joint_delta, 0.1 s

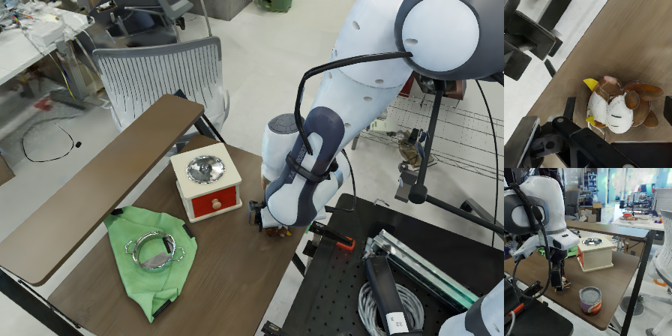R joints -14 33 0 -138 -3 171 38, 460 -107 18, 0 1 -100, 76 65 1, 85. Camera 247 396 829, 33 -59 -74, -87 -49 0

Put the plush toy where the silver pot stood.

R504505494504498504502499
